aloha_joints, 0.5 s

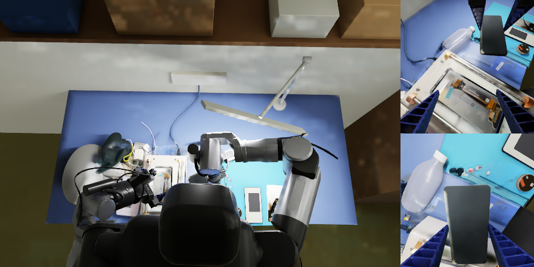R joints -83 -41 82 -110 -78 78 61, 273 -60 148, -2 -8 -100, -88 -47 5, 64. L joints 23 28 4 -140 64 71 134, 238 129 174, 38 -66 -64, -84 -54 5, 94. Camera 50 -23 1340, 32 0 -95, 2 -100 0
[0.401, 0.492, 0.071, -2.448, 1.114, 1.232, 2.337, 0.91, -1.450, -0.717, 1.438, -1.917, -1.364, 1.360, 1.073, 0.62]

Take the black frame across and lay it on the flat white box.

[0.313, 0.403, -0.203, -2.558, 0.803, 1.311, 2.181, 0.90, -1.450, -0.717, 1.438, -1.917, -1.364, 1.360, 1.073, 0.22]
